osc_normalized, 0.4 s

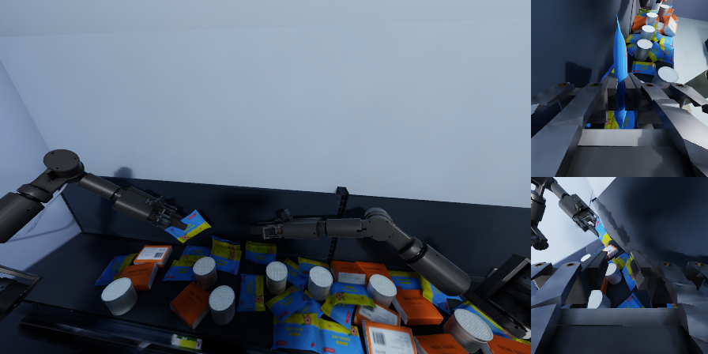R 565 18 242, 37 87 -33, 80 -48 -36, 32. L 607 285 222, 12 -77 -63, -99 -16 1, 7. Base. Camera 107 -1 653, 90 -1 -44, 0 -100 1

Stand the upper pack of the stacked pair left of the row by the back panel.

[-0.080, 0.043, 0.087, 0.227, 0.148, -0.075, 0.03, -0.066, -0.057, 0.084, -0.197, 0.187, 0.052, 0.95, 0.000, 0.000, 0.000]
